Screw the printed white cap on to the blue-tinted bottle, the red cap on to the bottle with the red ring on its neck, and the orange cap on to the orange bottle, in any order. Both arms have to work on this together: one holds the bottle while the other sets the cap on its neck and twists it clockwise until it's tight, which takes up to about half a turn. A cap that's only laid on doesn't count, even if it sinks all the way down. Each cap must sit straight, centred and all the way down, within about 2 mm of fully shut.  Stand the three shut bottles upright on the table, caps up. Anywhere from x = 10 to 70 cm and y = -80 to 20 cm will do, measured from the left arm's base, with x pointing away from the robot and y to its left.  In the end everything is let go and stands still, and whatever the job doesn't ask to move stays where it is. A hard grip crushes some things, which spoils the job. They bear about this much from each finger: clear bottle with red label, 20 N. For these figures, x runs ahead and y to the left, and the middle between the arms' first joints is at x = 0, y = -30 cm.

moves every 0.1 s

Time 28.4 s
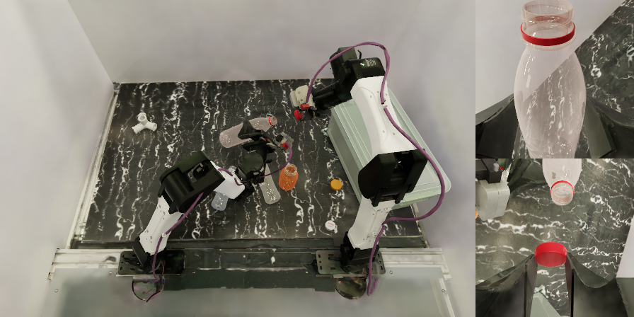C560 R544676388428569509472460587030 L512700398514484598566575503060

R480504506496502505490
R484506503495502503490
R486509501495502502490
R487511500494502502490
R487512499494501501490
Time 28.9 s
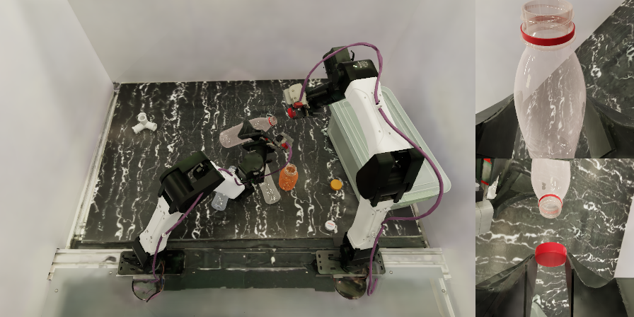C560 R539677391426566511475458587030 L512700398514484598566575503060

R487510498495501501490
R489508498495501501490
R491509497495501501490
R494505497496501501490
R495505496496501501490
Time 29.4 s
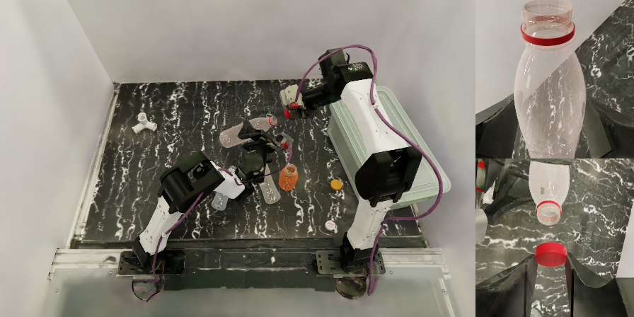C560 R537679391425566511476458587030 L512700398514484598566575503060

R496503495496501500490
R496502495496501500490
R496500495496500500490
R498500496497500500490
R500500497
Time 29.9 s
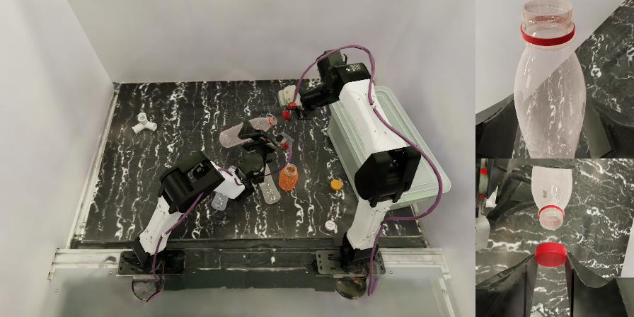C560 R536679391425566509476460588030 L512700398514484598566575503060

hold
hold
hold
hold
hold
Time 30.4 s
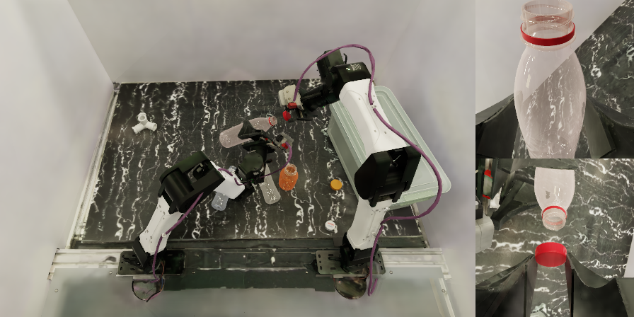C560 R536679390425566508476462589030 L512700398514484598566575503060

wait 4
R501498502502501500490
R501498502502502500490
R498501503502502500490
R495503504503502500490
R488510504503502500490
R482517503
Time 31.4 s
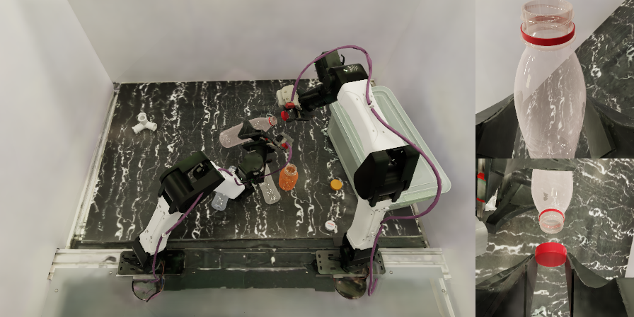C560 R534682391425565508477462590030 L512700398514484598566575503060

R479518504503501499490
R481513506504502499490
R486509508505503499490
R490510508505504498490
R488511505503502498490
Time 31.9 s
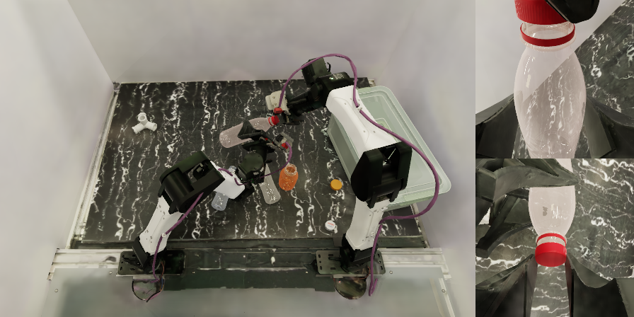C560 R527687392424565509478462590030 L511700398513484598566575503060

R487510503503501498490
R489509502503501498490 L502499499
R490510501 L503499499
R491511500 L504498498
R492510499486514501490 L506498498501503500500
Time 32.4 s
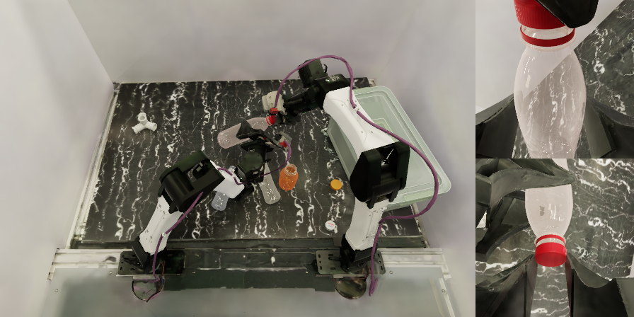C560 R525688393425565511480461590030 L510700398511485598565576504060

R492510499470527503490 L506497497501503500500
R492510499456539506490 L506497498502503500500
R492510500448545507490 L505497498501503500500
R492509499445548508490 L505497498501503500500
R493509499443549509490 L505497498501503500500
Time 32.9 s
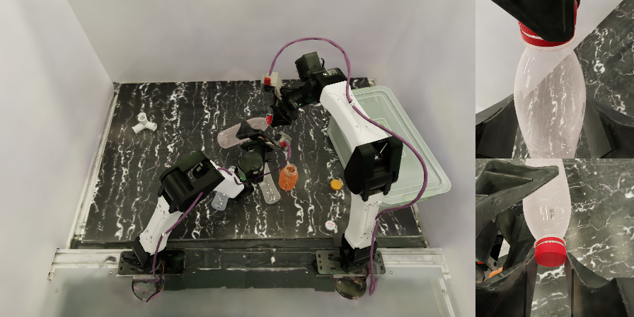C560 R525688394426566513525509596030 L510701398511485598565576504060

R493509499441550509490 L506496497502503500500
R493508498441551510490 L506496497502503500500
R494508501440552510490 L506496497502503499500
R494508501441552510490 L505495497502503499500
R494508502441552509490 L505495498
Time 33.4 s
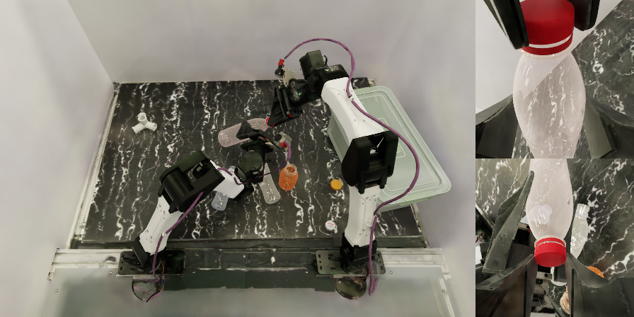C560 R525689394426566512563560549030 L510701398512485598565576503060

R493509503441552509490 L504495498
R493511502440552509490 L504497498
R493513503440552509490 L504498498
R500500500500500500490 L504497498
R500500500500500500490 L504494498
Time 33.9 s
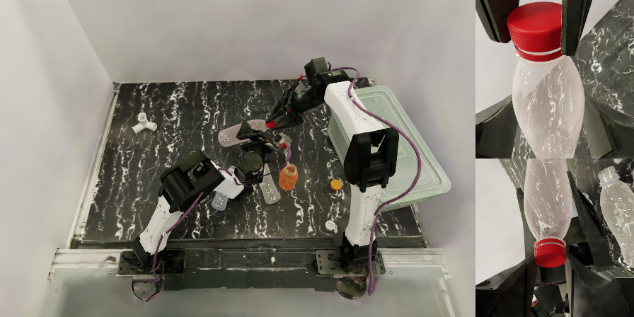C560 R525690393426566509563574475030 L511701398513485598565576503061

R500498501509494499490 L504492498
R498503502 L502496500
R498504502 L501497500
R498504502 L501497500
R498504502496505500490 L501498500
R498505502490510501490 L501497500
R498506502484515501490 L501498500
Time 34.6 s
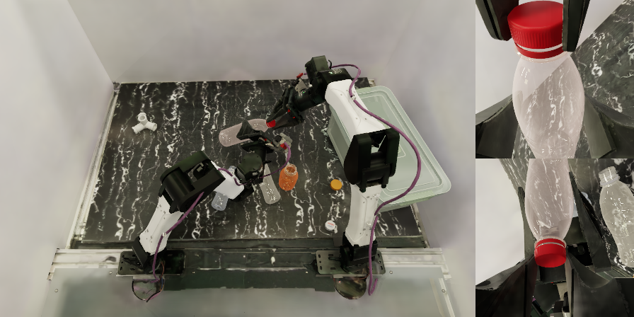C560 R526690393426567509563573474030 L511700398514484598565576503060

R497506502481518502490 L501498500
R500500500500500500490 L501496500
R500500500500500500490 L501495500
R500499500503498499490 L501494500
L500495500
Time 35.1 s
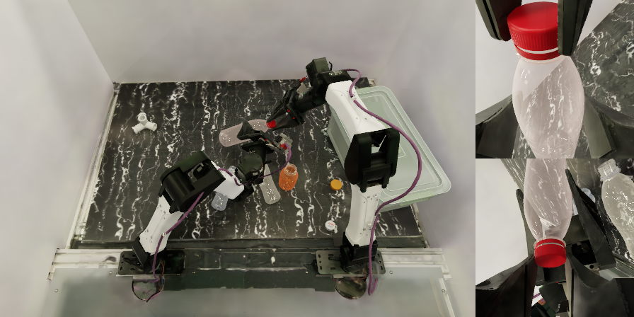C560 R526690392426566508561572466030 L511701398514485598565576502060

L501496500
R499500501502499500518 L500498500
R500500501502499500518 L500501500500500500500
R511491500502499500517 L499501500
R522481498 L491504503499496500500
R533471498 L483507507498493501500
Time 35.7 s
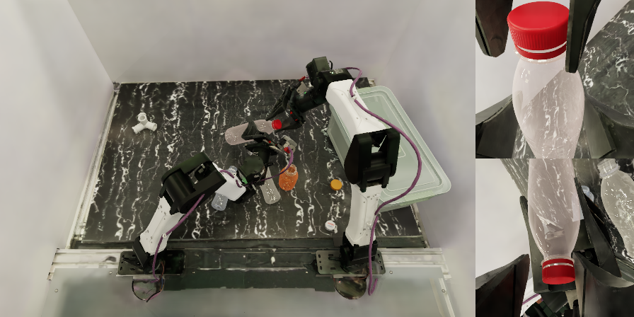C560 R527688392426567507562572468047 L516698396522480596567574500060

R528475498 L481510508496492502500
R523483497 L479514508495491504500
R512493494 L479516508494490504500
R510496492497499499500 L472514510494491501500
R511494493499498498500 L466511512494493498500
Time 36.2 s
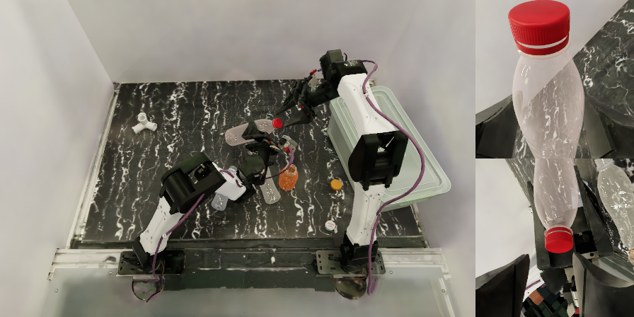C560 R534682392426566509561573469047 L515699397521482596566575499060

R514494493501497497500 L455507518494495493500
R515496492501497496500 L450502522494497488500
R517498491500497496500 L453498523495499486500
R519499491501497495500 L458497525495501484500
R521500491502497494500 L463499527494503484500
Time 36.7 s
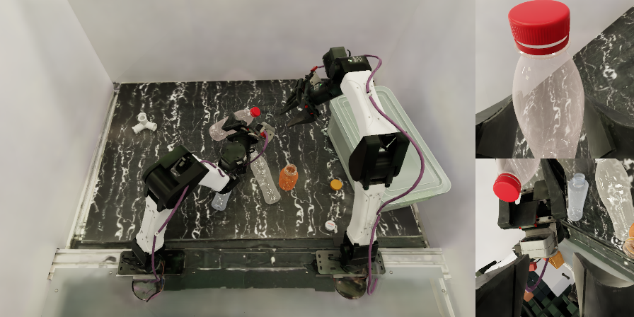C560 R536679389426567506564573475047 L499697405516484598574567499060

R521501490502496493500 L465501529493504484500
R519502492502497494500 L474504522493504487500
R519501491503497493500 L479504525493504487500
R520503490503497492500 L484503528492504486500
R521503487503496491500 L483500536492504484500
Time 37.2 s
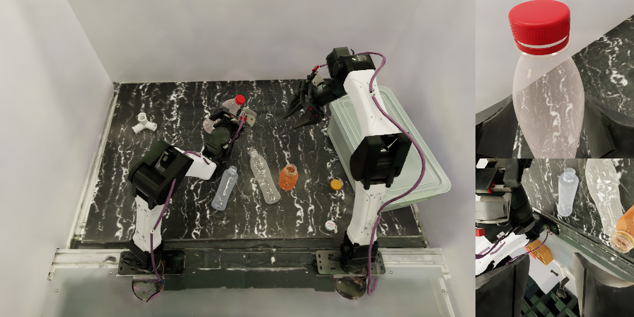C560 R538680387428569505567572481047 L490696414518488598582556492060

R519501489503497492500 L484496532494502486500
R520500487503497492500 L490494534494501485500
R520500485504496492500 L498498536493502485500
R521499482505496492500 L502497544492503483500
R519498483504497493500 L498506535493501487500
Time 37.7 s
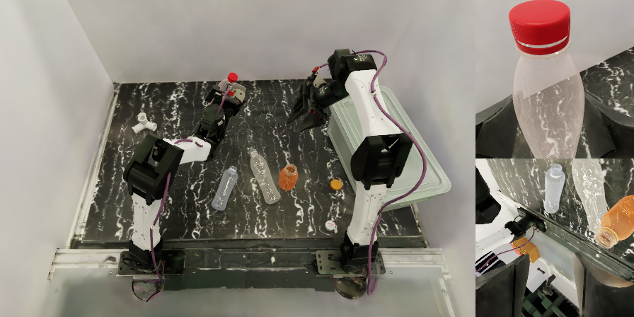C560 R542681384431573502572569489047 L487686429519486597591539487060

R519498481504497493500 L503522535489500488500
R519499481504496492500 L513531534487500488500
R521502480504495491500 L522527540487501486500
R521503479504495491500 L528526537488501484500
R521504478504495491500 L532529530487500483500
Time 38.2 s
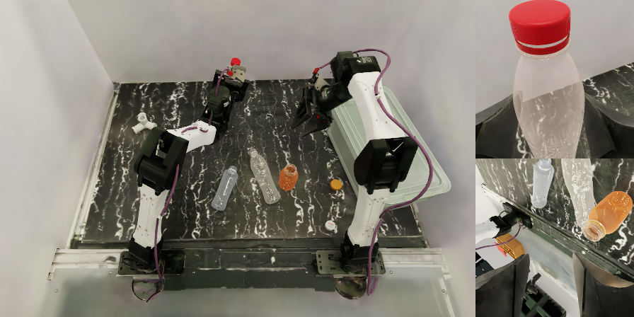C560 R544682381434575502575566498047 L493686442520490598595525483060

R521504477504495491500 L536532525487500483500
R518502482503496492500 L525533517488499488500
R519503481504495492500 L526539512488498488500
R521505478505494491500 L526543510489497488500
R519505479503495492500 L519537510491496490500
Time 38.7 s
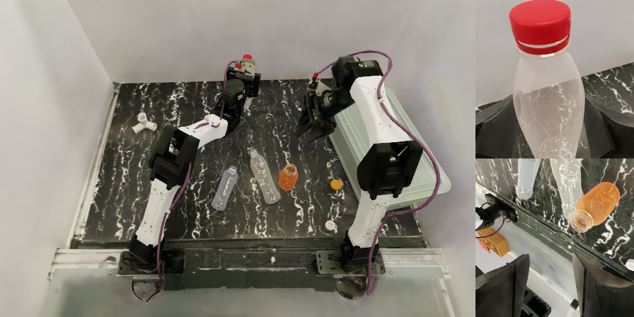C560 R547684375438579500578562507047 L507691448523496597597506477060

R520505478505494491500 L509542508493495493500
R520505479506493490500 L502546505493495495500
R522510475506491489500 L497539505496495496500
R522510475507490489500 L496535505497495497500
R518507481506493491500 L494526505499495497500
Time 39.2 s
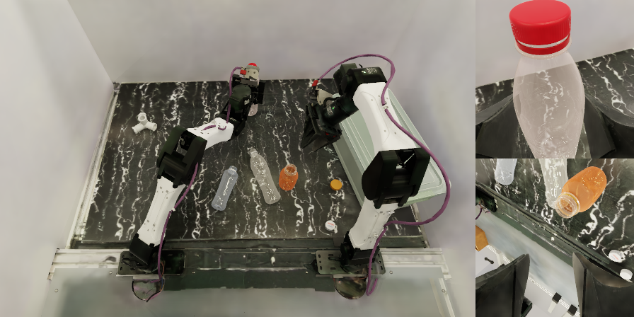C560 R551686367444583498581556518047 L512702448524502597597502476060

R517507484506493491500 L494517505500495497500
R517507486506494492500 L493514505501495497500
R517509485505494492500 L493515505500495497500
R514506487504495493500 L493515504500495497500
R513504490504496493505 L493517504500495498500
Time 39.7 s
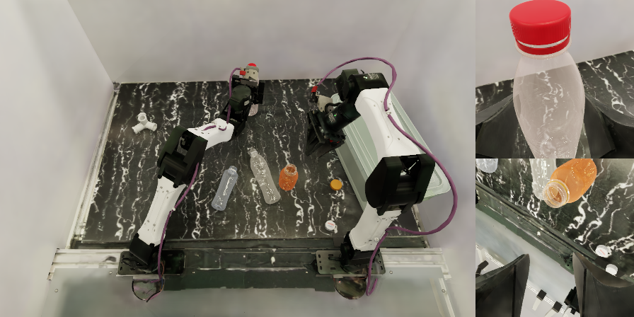C560 R554688363448585497582551526048 L511702448523501597597501477060

R512505490504496493505 L494516504499496498500
R512506488504496493500 L495512503499497499500
R512506486504495493500 L497508501
R511505486504495493500 L498508500
R510504489503496494500 L498508500
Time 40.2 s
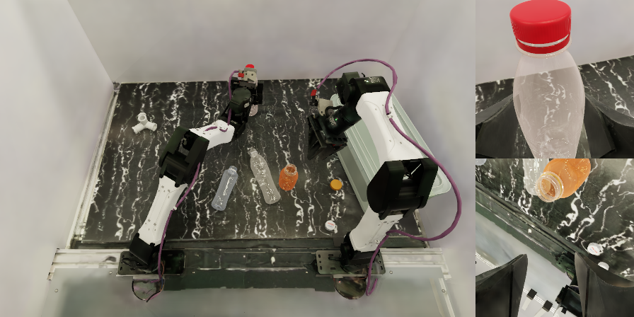C560 R556689361450587498582548531051 L510703449520499598598498480060

R509504492502497495500 L499508500
R508503494502499496500 L499508500
R507503494501499496500 L499508500
R507503494501500496500 L499508500
R507502494501500496500 L499508500
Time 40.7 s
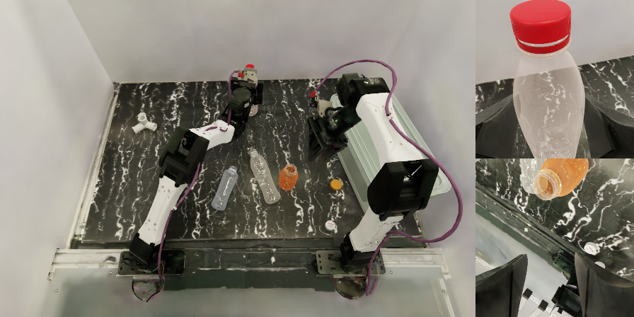C560 R556690360452587498582546534051 L510703449520499598598498480060

R507501495501500496500 L499508500
R505500497 L499508500
R503500499 L499507500
R501501499 L499507500
L499507500
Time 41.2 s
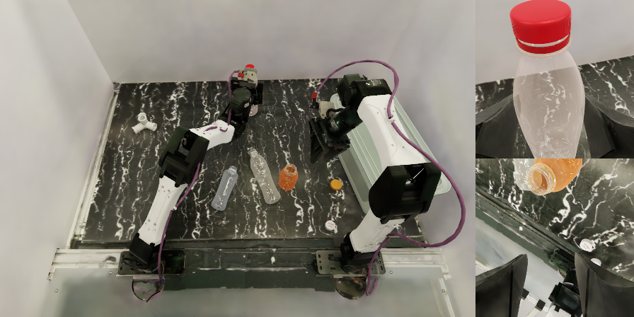C560 R558690359454589499583543535051 L510703449520499598598498480060

L499507500
L499507500
L499507500
L499507500
L499507500
L499507500
L499506500
L499506500
L499506500
L499505500
R502504494501497499500 L499505500499500501527
R505508488502493497500 L499504500499500501527
R508510483504490495500 L498502495500500500521
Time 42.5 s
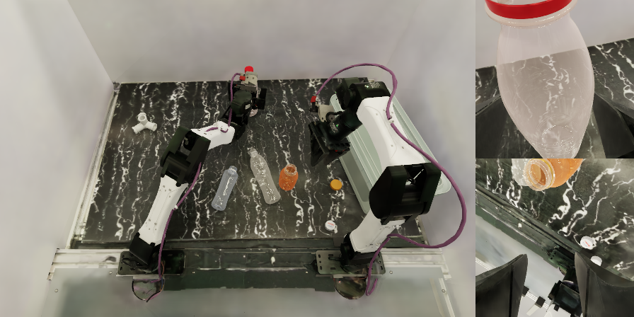C560 R558692356455589496583543535051 L509714448519510598598502481086

R509509483507488494500 L499475491506500496500
R510509485509487493500 L499449481511500493500
R511510486509486493500 L500432473514501491500
R509508493507489494500 L504418479517501490500
R507505500506493496500 L510403492522501487500
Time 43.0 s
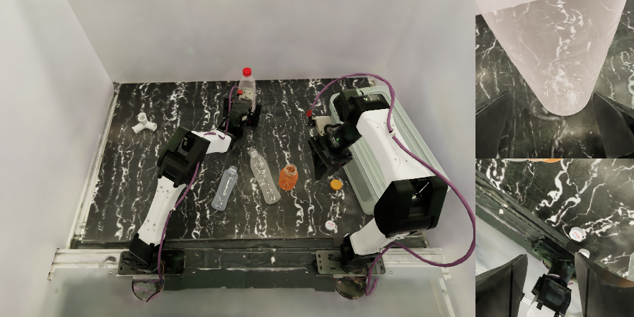C560 R561695349461592495580536548051 L503727440517523596598508481086

R504502505505496497500 L515400503524501485500
R503502505504498498500 L514412503522501486500
R502501504503498499500 L513421502520501488500
R502501503503498499500 L512422502519501488500
R502500502 L512425501518501489500
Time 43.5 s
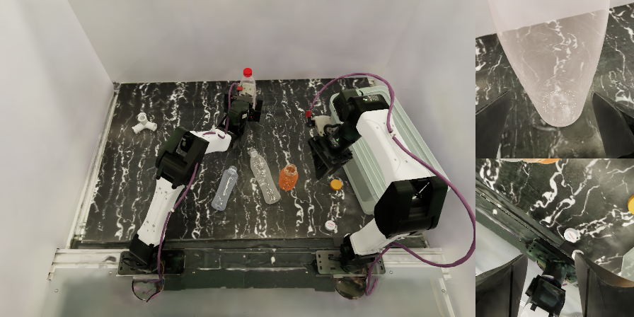C560 R561695350463593496579534551051 L505718440518516597598505481086

R504503496503496498500 L506426490516501490500
R506507489503493496500 L499435478513500492500
R507511484503490495500 L495453475509500494500
R507512483504488494500 L495468480506500496500
R508512485504488494500 L496485484502501498500
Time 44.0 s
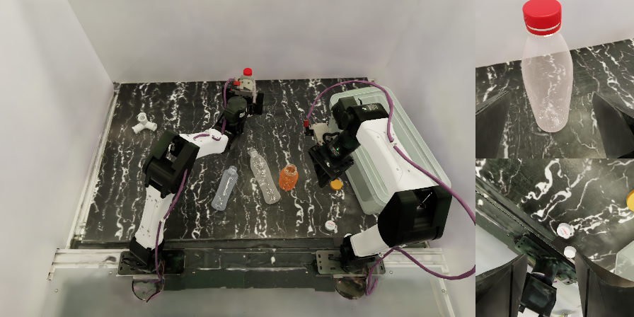C560 R563699344468594496575528560051 L506698433520503598598500480086

R509513486504488493500 L495499484497501500500
R509513487504488494500 L492505474491503503500
R508513487504488494500 L490505465486505504500
R506509491503491495500 L492504468487505503500
R506509492503492495500 L493504466485506502500
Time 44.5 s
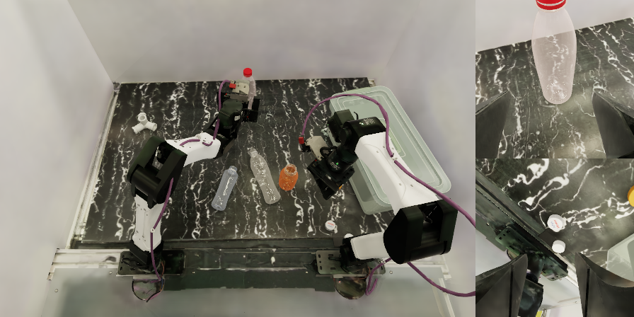C560 R566703338475597496567521572051 L501696422521513597598503479086

R506509493503492495500 L494512463482506503500
R506510492502492496500 L494523462479507505500
R506510491502492496500 L494523458477507505500
R506510492502491496500 L493522456476507505500
R505510492502492496500 L493523458478506505500
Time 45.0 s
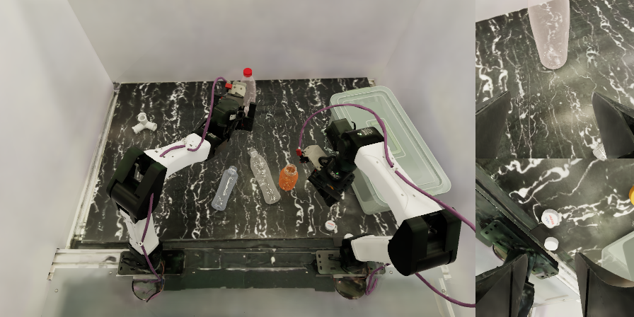C560 R568706334479598497560515579051 L498696409525533591596503472086

R505511492502492495500 L492523455476505505494
R505511492502492495500 L491525453475505506494
R505511492501493495500 L491526456476504506495
R505511492501492495500 L490523454476503506495
R505512492501492495500 L489520453475503506500
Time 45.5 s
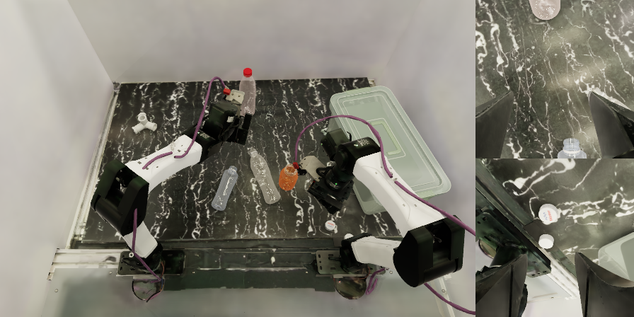C560 R569710330485599497551510585051 L494699393526555580594503467078

R505511493501492496500 L491517457477502505500
R505511493501492495500 L491514456477502505500
R505512493502492495500 L491510456477501504500
R504511494501493495500 L492509460479501504500
R505512494501492495500 L491509457478500504494
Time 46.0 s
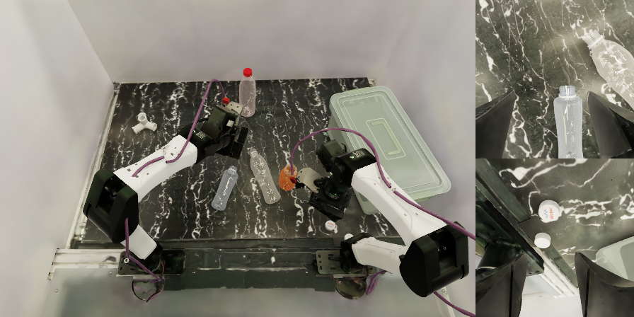C560 R570715326490599498542506591051 L489702378523574564593502464076

R505513495501492495500 L490510455477499505494
R504513495501493495500 L492510458479499505495
R504514495501493495500 L490511456478498506500
R503514497501493496500 L489512454477498506500
R503513498501494496500 L490511459479497506500
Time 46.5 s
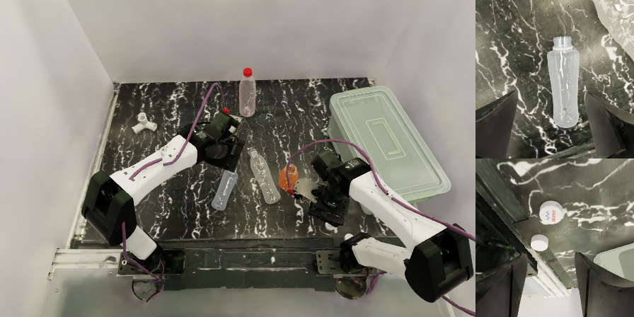C560 R571720323495600498532504595051 L485706363516588545593502463071

R503513498501494496500 L490515458478497506500
R502512499501495496500 L491517460479496507500
R502511499501496497500 L492518464480496506500
R502509500500497497500 L493521470481496506500
R502507501 L495525476483496506500
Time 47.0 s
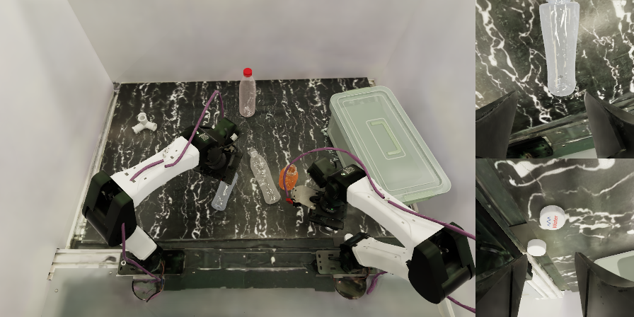C560 R572724322498600499526502597051 L482708352510595530594501465071

R502506501 L495527480484496506500
R502505500 L496529483485497507500
R502505499499499498500 L496528484486497506500
R501504499 L496524485487497506500
R501504499 L496523487489497505500
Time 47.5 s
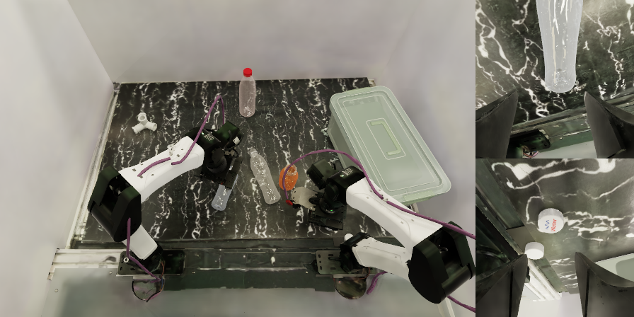C560 R572725322498600500524501597051 L482713349507597522594501466071

R502504499 L496523488489497505500
R502504499 L496524489490498505500
R502504499 L497524490490498505500
R502503499 L498521491491498504500
R502502499 L499518493492498503500
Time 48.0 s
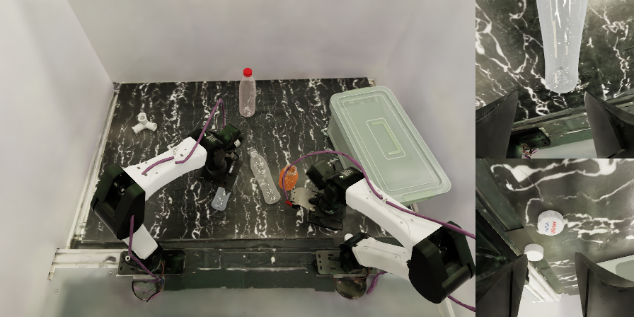C560 R572726322498600500524500597051 L481716347504598518594502466071

R502502499 L499516494493498503500
R502502499 L499515494493498503500
R502502499 L499515494493498503500
R502502499 L499515494493498503500
L499513495494498502500
L499507496496498501500
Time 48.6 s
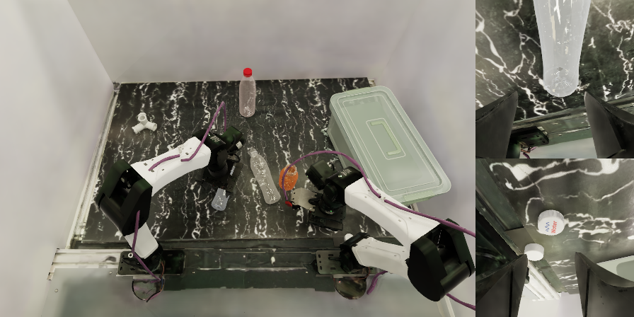C560 R572726322499600499524501597051 L481719346502599513594503467071

L499502497
hold
hold
hold
hold
R499512500501502499500 L501505498
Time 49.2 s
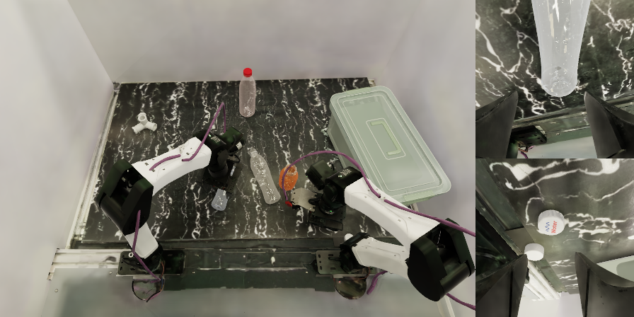C560 R572727322499600499524501597051 L481720345502599512595502468071

R498525500 L502511497
R498534500501503499500 L504519496
R496535503 L507523497
R494522508504502502500 L510529501
R493511510505501503500 L510533505503499499500
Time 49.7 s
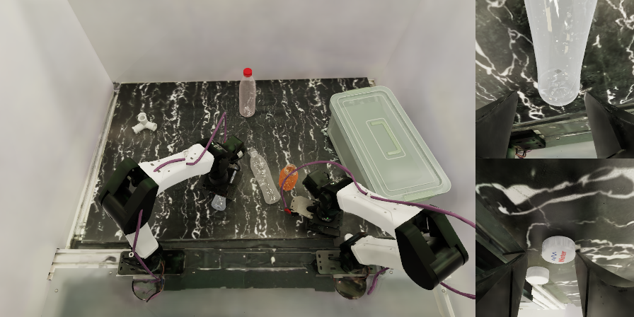C560 R574738319503600496526503597051 L480727342500600509595503468071

R492502510505500503500 L510533509503499498500
R493500508504500503500 L509532511504499498500
R494500507503500503500 L509520511504500498500
R494500507503500503500 L508511511504500498500
R494500506503500502500 L507503510504500497500
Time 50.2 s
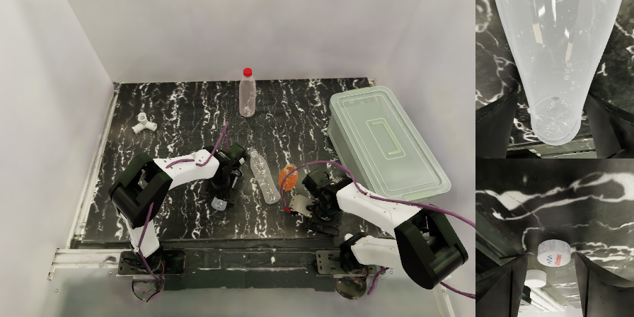C560 R574738320502600498527502596051 L481736342500600509595503469071

R495500505 L506501508504500498500
R496500504 L504500507503500499500
R496500503 L503500505
R497500502501499501460 L502500504502500499460
R497499502501499501460 L502500504502500499460
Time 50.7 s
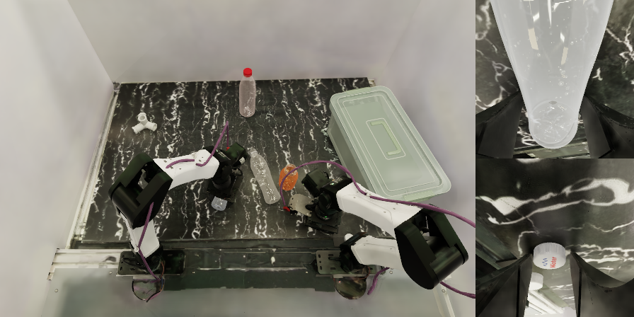C560 R573738322502600500526499596036 L483737344502599511595502469052

R498499500500500501460 L501500503501500500460
R499499498499500501470 L501500502501500500460
R499499498499500501470 L501500502501500500460
R499499498499500501470 L501500502501500500460
R499495498 L501495502
R499491498 L501490502
